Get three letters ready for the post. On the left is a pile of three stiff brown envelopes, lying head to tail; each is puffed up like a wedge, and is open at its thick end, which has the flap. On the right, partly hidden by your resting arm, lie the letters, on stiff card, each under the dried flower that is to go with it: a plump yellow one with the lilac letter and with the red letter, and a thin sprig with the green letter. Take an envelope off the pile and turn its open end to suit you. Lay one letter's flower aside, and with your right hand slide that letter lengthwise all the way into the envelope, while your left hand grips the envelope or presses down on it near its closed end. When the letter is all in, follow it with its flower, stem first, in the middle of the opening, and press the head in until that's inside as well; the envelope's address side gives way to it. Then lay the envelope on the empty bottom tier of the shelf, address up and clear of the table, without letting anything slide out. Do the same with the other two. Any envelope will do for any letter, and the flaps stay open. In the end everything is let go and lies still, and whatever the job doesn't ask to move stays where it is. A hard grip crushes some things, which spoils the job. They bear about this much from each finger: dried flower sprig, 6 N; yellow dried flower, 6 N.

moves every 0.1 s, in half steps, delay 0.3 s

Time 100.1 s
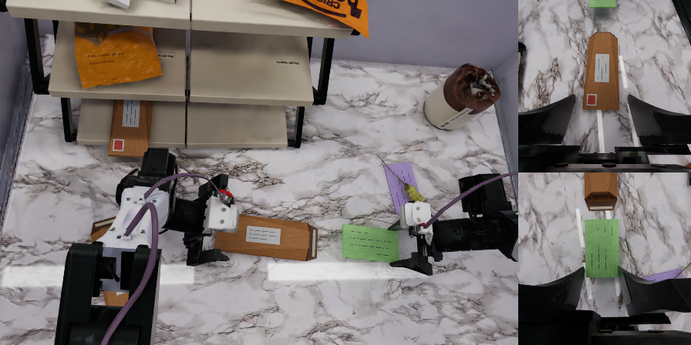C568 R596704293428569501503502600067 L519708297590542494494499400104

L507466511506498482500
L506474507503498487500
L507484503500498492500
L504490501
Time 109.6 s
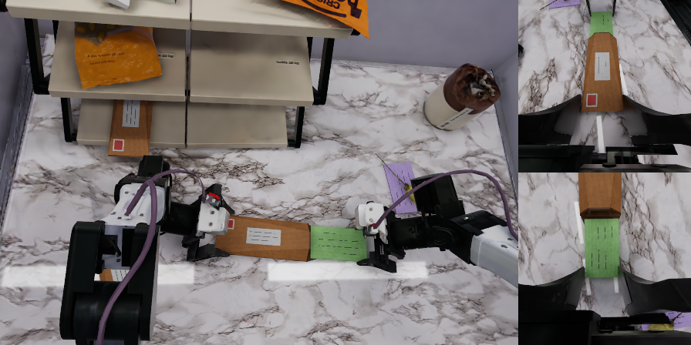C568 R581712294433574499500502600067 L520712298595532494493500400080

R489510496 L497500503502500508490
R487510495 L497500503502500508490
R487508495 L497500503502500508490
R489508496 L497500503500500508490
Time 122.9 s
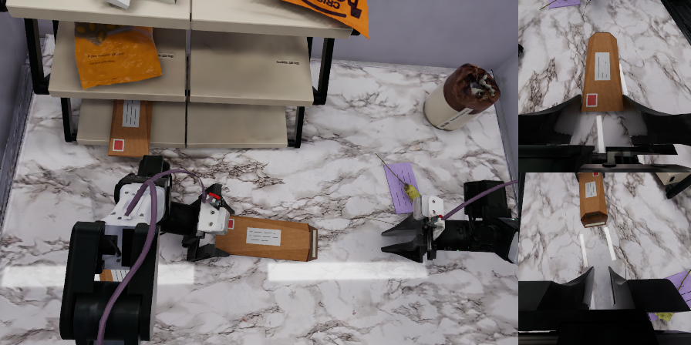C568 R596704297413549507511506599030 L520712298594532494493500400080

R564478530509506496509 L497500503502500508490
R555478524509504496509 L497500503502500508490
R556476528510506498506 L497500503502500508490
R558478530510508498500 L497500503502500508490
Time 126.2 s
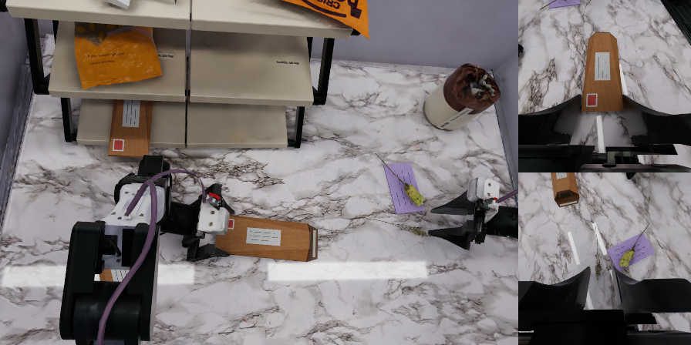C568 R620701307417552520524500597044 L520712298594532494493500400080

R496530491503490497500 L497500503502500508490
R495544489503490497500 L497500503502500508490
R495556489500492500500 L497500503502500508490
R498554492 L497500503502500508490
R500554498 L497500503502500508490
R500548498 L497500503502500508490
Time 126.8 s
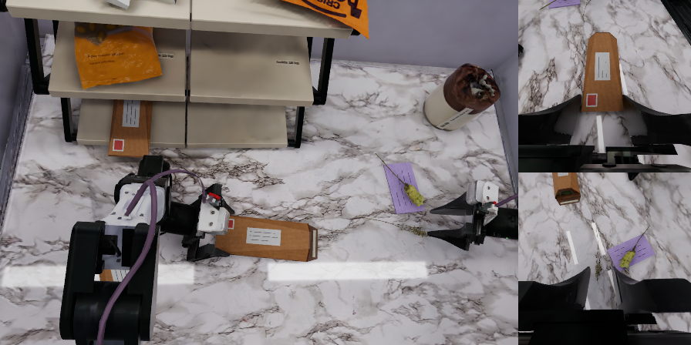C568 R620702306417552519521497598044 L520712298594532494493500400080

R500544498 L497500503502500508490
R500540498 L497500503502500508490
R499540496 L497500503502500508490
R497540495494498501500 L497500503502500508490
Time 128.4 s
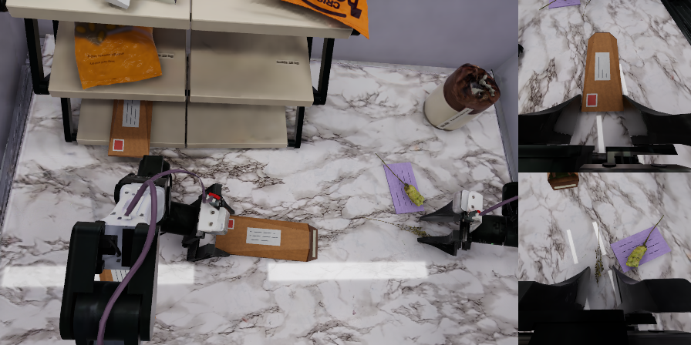C568 R619713305416552517520499598044 L520712298594532494493500400080

R502506498 L497500503502500508490
R503506497 L497500503502500508490
R503506497 L497500503502500508490
R503506497 L497500503502500508490
R502506498 L497500503502500508490
R502506498 L497500503502500508490
R502504498 L497500503502500508490
R502504498 L497500503502500508490
R502502498 L497500503502500508490
R502502498497500497472 L497500503500500508490
R502502498497500497472 L497500503502500508490
R504502499499498496480 L497500503502500508490
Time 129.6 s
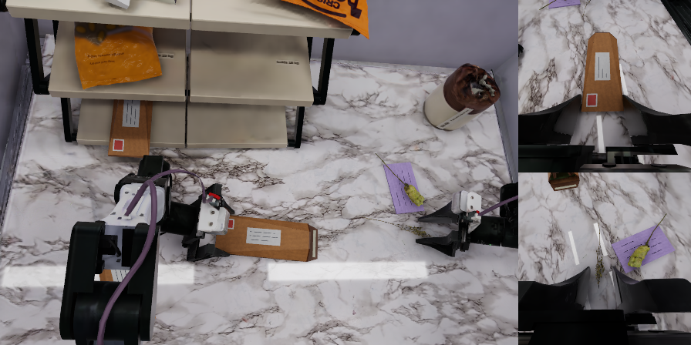C568 R619713305416551518520499598044 L520712298594532494493500400080

L497500503502500508490
L497500503502500508490
L497500503502500508490
L497500503500500508490
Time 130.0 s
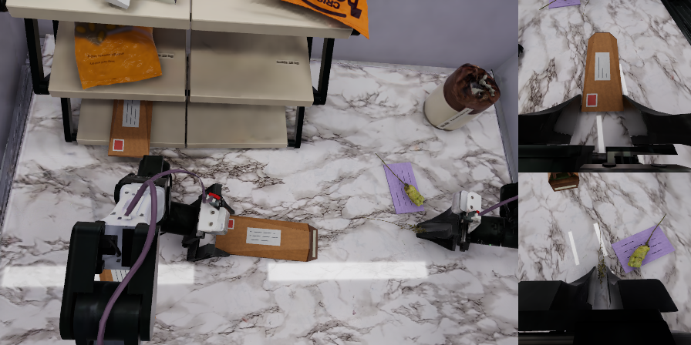C568 R619713305416551518520499598018 L520712298594532494493500400080

L497500503502500508490
R501480494496498501500 L497500503502500508490
R497458488494498508500 L497500503502500508490
R484448485495494507500 L497500503502500508490
R473440490501490506500 L497500503502500508490
R450446487507484503500 L497500503500500508490
R432448481511480502500 L497500503502500508490
R425452476511480502500 L497500503502500508490
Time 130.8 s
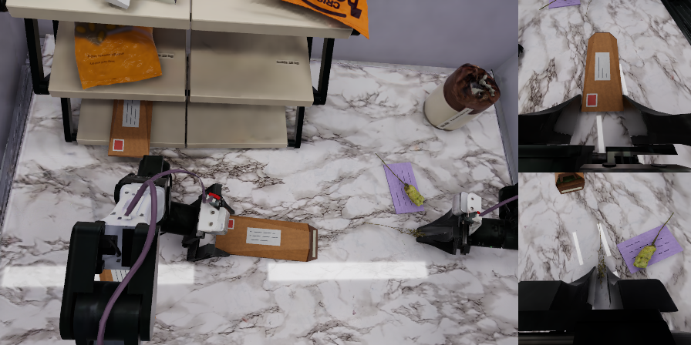C568 R618712301414550514519505598018 L520712298594532494493500400080

R433464474510482500500 L497500503502500508490
R447472485510488500500 L497500503502500508490
R459476493512490499500 L497500503502500508490
R465476498512492499500 L497500503502500508490
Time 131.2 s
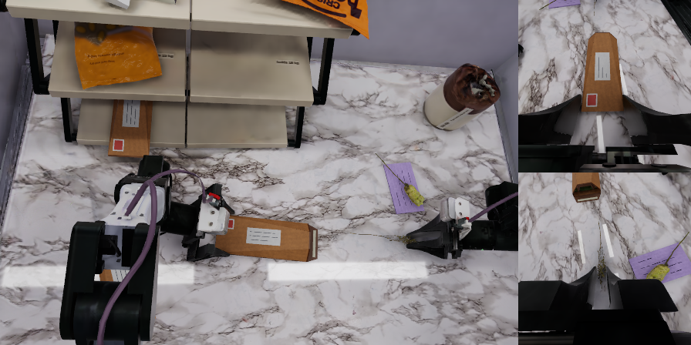C568 R608710296414550505508504600018 L520712298594532494493500400080

R474474504512494499500 L497500503500500508490
R481476506510496500500 L497500503500500508490
R485480507510498500500 L497500503502500508490
R489484505508498500500 L497500503502500508490
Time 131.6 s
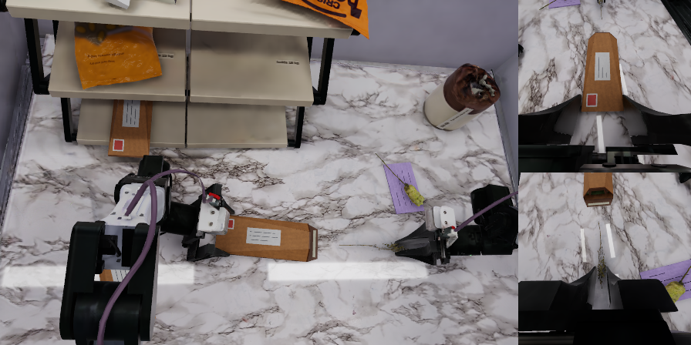C568 R603711293414551501503503600018 L520712298594532494493500400080

R488488503508498500500 L497500503502500508490
R488488503508498500500 L497500503502500508490
R489484505508498500500 L497500503502500508490
R490480509508498500500 L497500503502500508490
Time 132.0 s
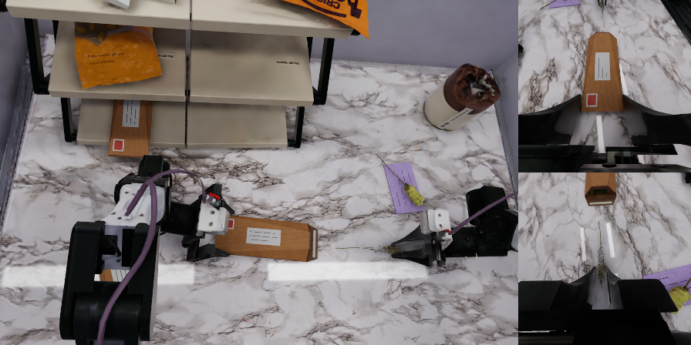C568 R602712293414552500502502600018 L520712298594532494493500400080

R490478510508500500500 L497500503502500508490
R492478510508500500500 L497500503502500508490
R492478508506500501500 L497500503502500508490
R492478508506498501500 L497500503502500508490
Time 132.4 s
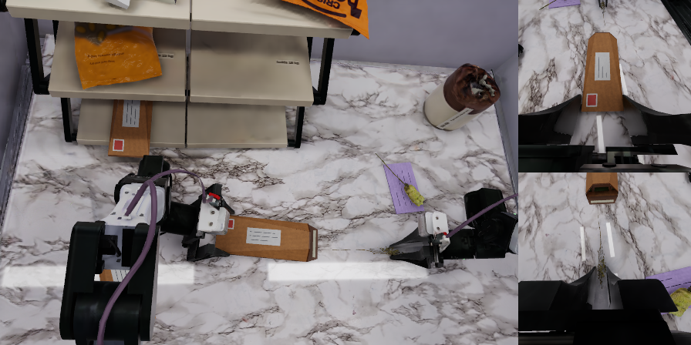C568 R602713292415552500501502600018 L520712298594532494493500400080

R494478508506498501500 L497500503500500508490
R496480509 L497500503502500508490
R499486506 L497500503502500508490
R499492504 L497500503502500508490
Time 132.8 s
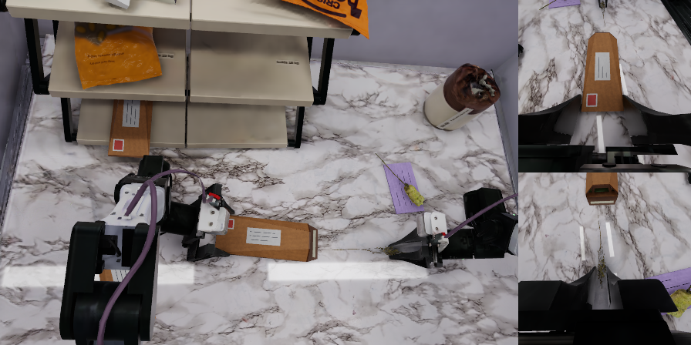C568 R601712292415552500501500600018 L520712298594532494493500400080

R499496504 L497500503500500508490
R499496504 L497500503502500508490
R499496504 L497500503502500508490
L497500503502500508490
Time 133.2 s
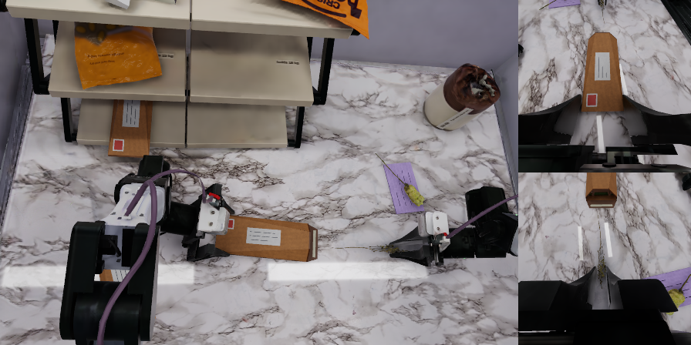C568 R601711293415553501501499600018 L520712298594532494493500400080

L497500503502500508490
L497500503502500508490
L497500503502500508490
L497500503502500508490
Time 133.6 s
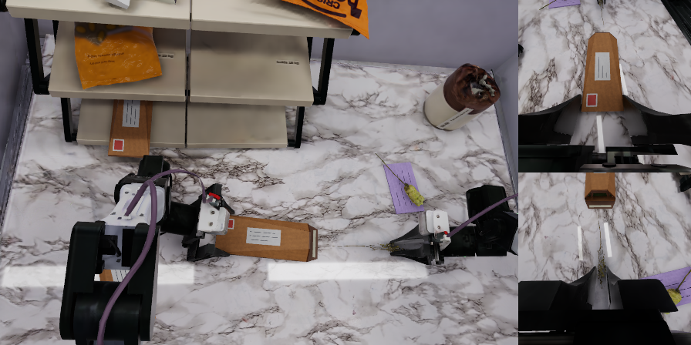C568 R601710293415553502501498600018 L520712298594532494493500400080

L497500503502500508490
R491502504500504500500 L497500503502500508490
R483504508500508498500 L497500503500500508490
R475506508501510496500 L497500503500500508490
R472506502503510493500 L497500503502500508490
R474506502502510491500 L497500503502500508490
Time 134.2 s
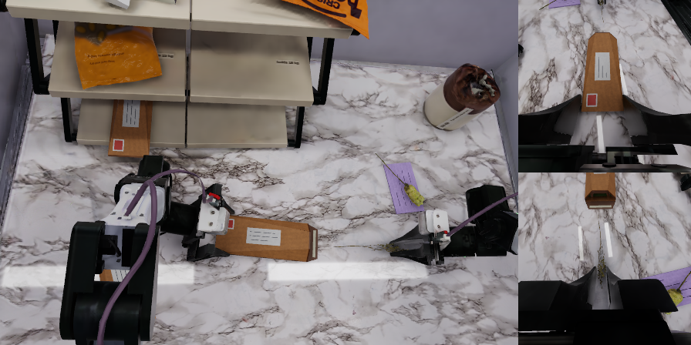C568 R599710294415553502502500600018 L520712298594532494493500400080

R479508505504510491500 L497500503502500508490
R481510506504510491500 L497500503502500508490
R480512504504510491500 L497500503502500508490
R480510504504508491500 L497500503502500508490
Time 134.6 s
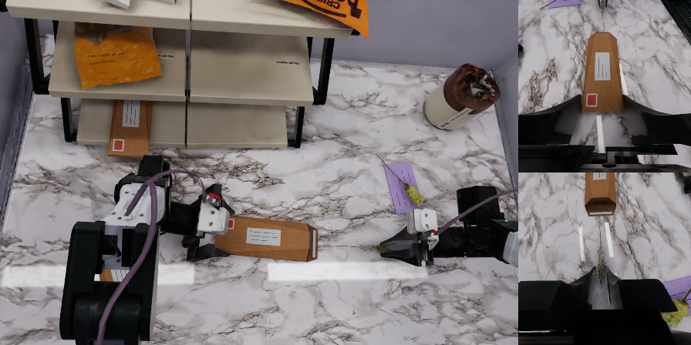C568 R594710293416554503504501600018 L520712298594532494493500400080

R481508508505506493500 L497500503502500508490
R482506510505506495500 L497500503502500508490
R484508510505506495500 L497500503502500508490
R480506511505506497500 L497500503502500508490
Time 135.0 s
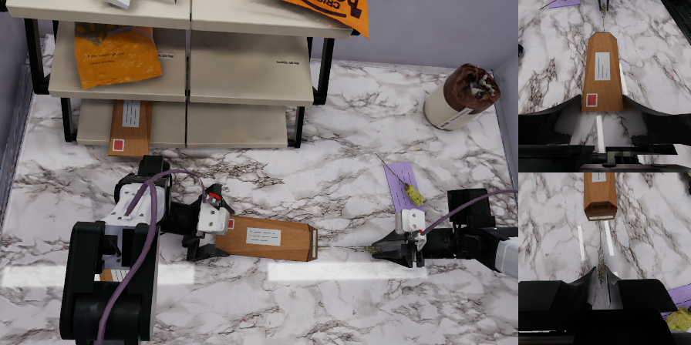C568 R590711292417556503505502600018 L520712298594532494493500400080

R476506512506506499500 L497500503500500508490
R470504513509506502500 L497500503502500508490
R468504511507506505500 L497500503502500508490
R464506512507506505500 L497500503502500508490
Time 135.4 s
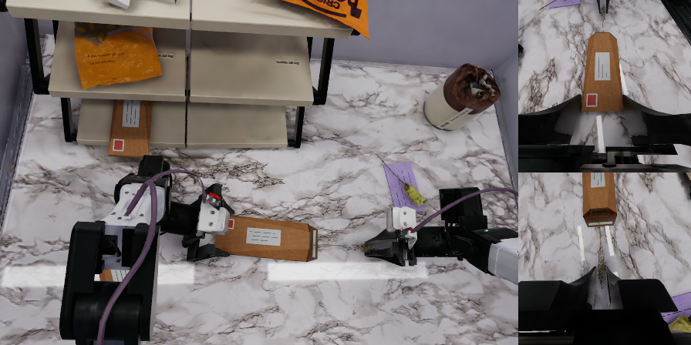C568 R586711293417556504506502600018 L520712298594532494493500400080

R463506517507506505500 L497500503502500508490
R455508516507506503500 L497500503502500508490
R448514516504506499500 L497500503502500508490
R445520512503506497500 L497500503502500508490
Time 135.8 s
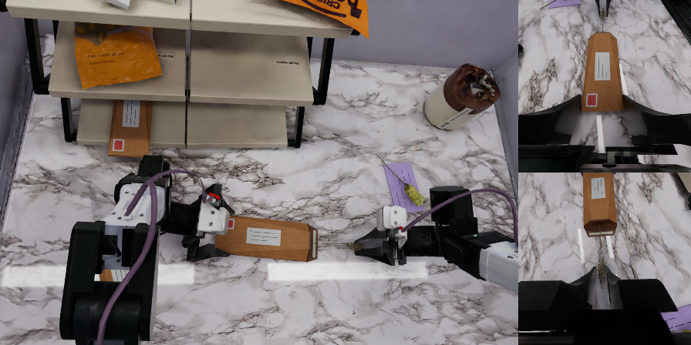C568 R579710294415553505506501600018 L520712298594532494493500400080

R450522513503508497500 L497500503500500508490
R468516520505510497500 L497500503500500508490
R475512524506510499500 L497500503502500508490
R479512523506510499500 L497500503502500508490
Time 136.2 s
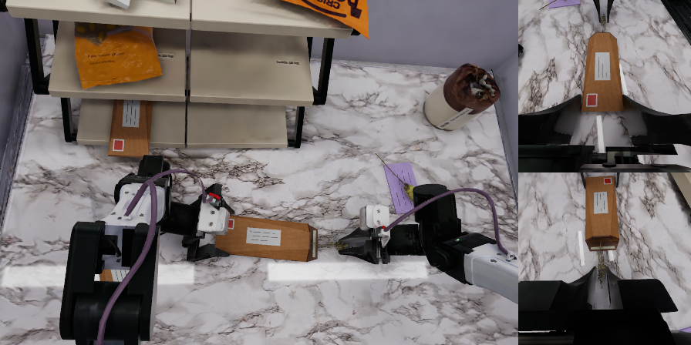C568 R570710293415552503504502600018 L520712298594532494493500400080

R478512519506508499500 L497500503502500508490
R482510519508506498500 L497500503502500508490
R484506520510506500500 L497500503502500508490
R484508522510506500500 L497500503502500508490
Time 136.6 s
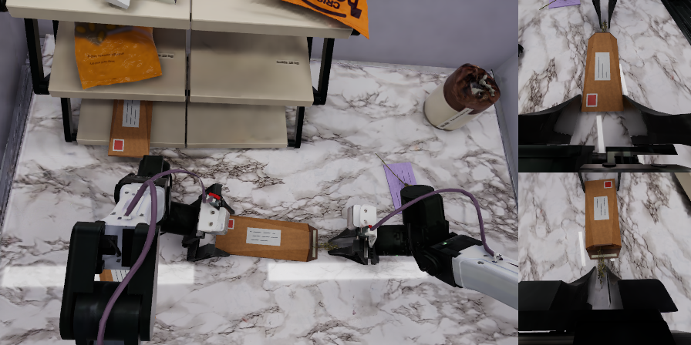C568 R566711293415552503506503600018 L520712298594532494493500400080

R482508519510504500500 L497500503502500508490
R481510517508504498500 L497500503502500508490
R484508518508504498500 L497500503502500508490
R490506521510504498500 L497500503502500508490
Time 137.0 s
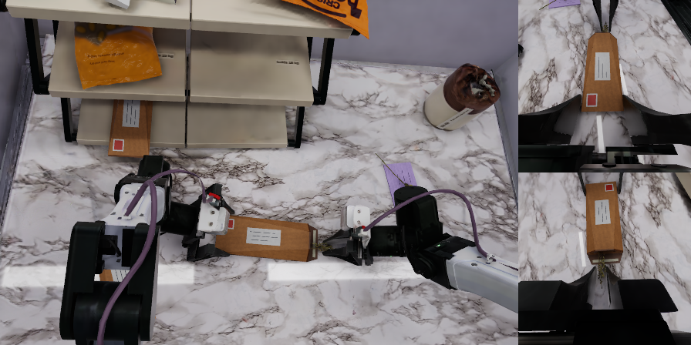C568 R564711292415552503506503600018 L520712298594532494493500400080

R495506522510504500500 L497500503502500508490
R497506521510504500500 L497500503500500508490
R497506521508504500500 L497500503502500508490
R497506521508504500500 L497500503502500508490
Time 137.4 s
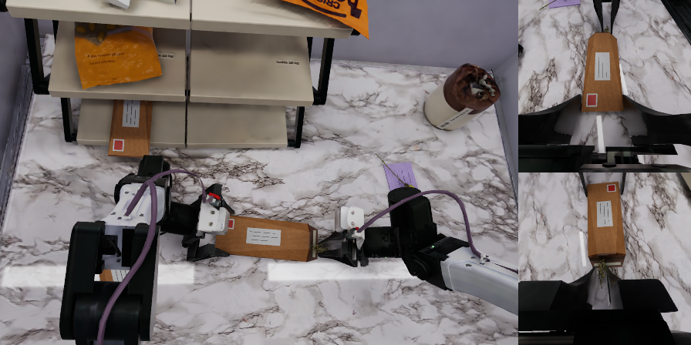C568 R562712292415553503505503600018 L520712298594532494493500400080

R498504519508504500500 L497500503502500508490
R498500517508504500500 L497500503502500508490
R500500510506504499500 L497500503502500508490
R501500504 L497500503502500508490
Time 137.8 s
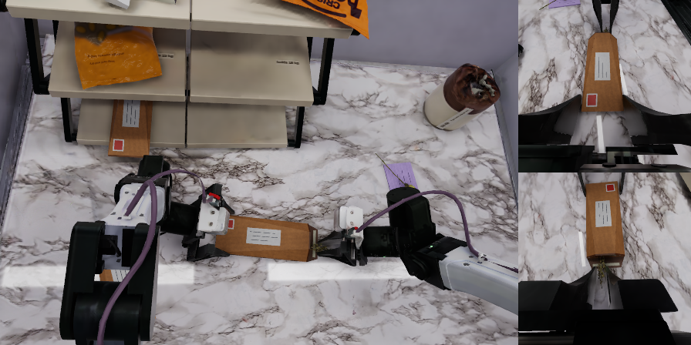C568 R562713293415553504506502600018 L520712298594532494493500400080

L497500503502500508490
R501502496 L497500503500500508490
R501502494 L497500503502500508490
R501502494 L497500503502500508490
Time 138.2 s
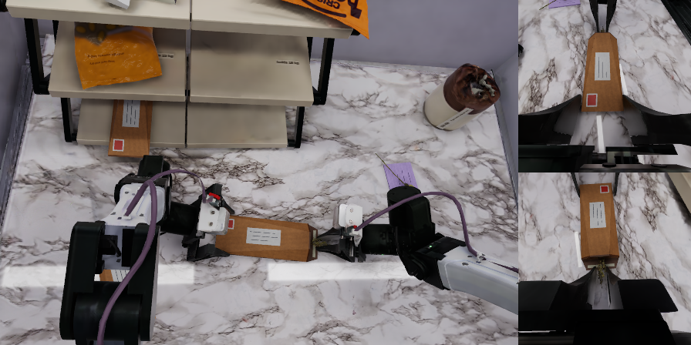C568 R562712295415553508508498600018 L520712298594532494493500400080

R501500496 L497500503502500508490
R501502496 L497500503500500508490
R501502496 L497500503502500508490
R501500496 L497500503502500508490
R501500496 L497500503502500508490
R501502496 L497500503502500508490
R501500496 L497500503502500508490
R501500496 L497500503502500508490
R501502496 L497500503502500508490
R501502496 L497500503500500508490
R501502496 L497500503502500508490
R501500496 L497500503502500508490
R501500496498498500526 L497500503502500508490
R501500496498498500526 L497500503502500508490
R500500498500498500520 L497500503502500508490
L497500503502500508490
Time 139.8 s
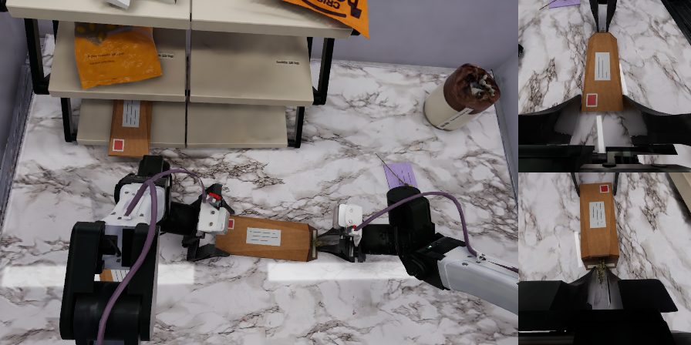C568 R562713295416553507508499600024 L520712298594532494493500400079

L497500503502500508490
L497500503502500508490
L497500503502500508490
R513490495502492510500 L497500503502500508490
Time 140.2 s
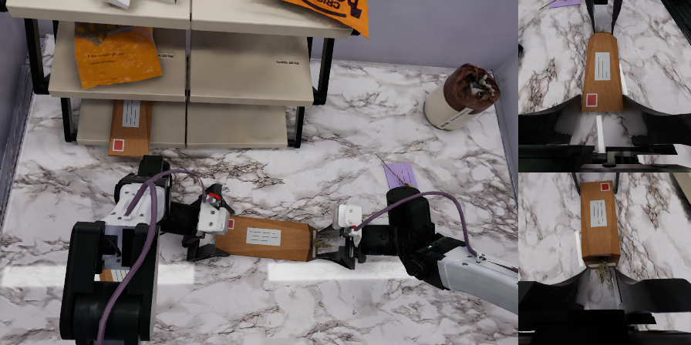C568 R562713294416553507508500600043 L520712298594532494493500400079

R526482488502486516500 L497500503500500508490
R543474490503486524500 L497500503502500508490
R552470496506488525500 L497500503502500508490
R541468499509490523500 L497500503502500508490
R529474502510494518489 L497500503502500508490
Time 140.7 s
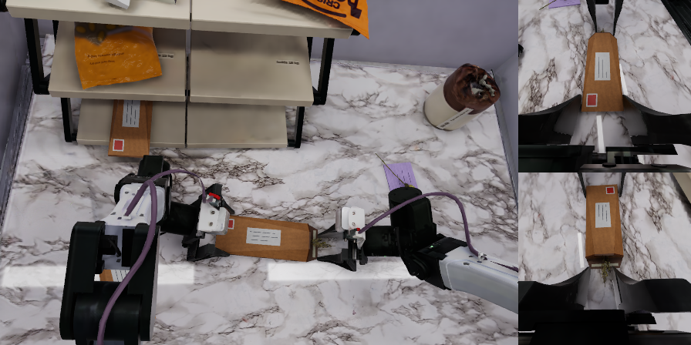C568 R564712293413549502503501600043 L520712298594532494493500400079

R521482503509496514489 L497500503502500508490
R522490505509500512492 L497500503502500508490
R519490512509500510500 L497500503502500508490
R513496513508502508493 L497500503502500508490
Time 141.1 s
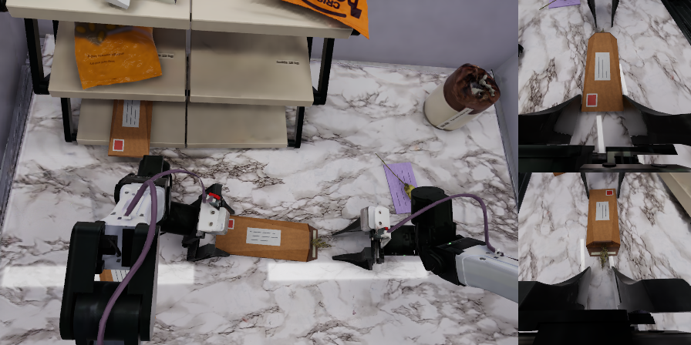C568 R570711293409541501502502600034 L520712298594532494493500400079

R504504509507500505493 L497500503502500508490
R499512504505500503494 L497500503502500508490
R498520502 L497500503502500508490
R502520502 L497500503502500508490
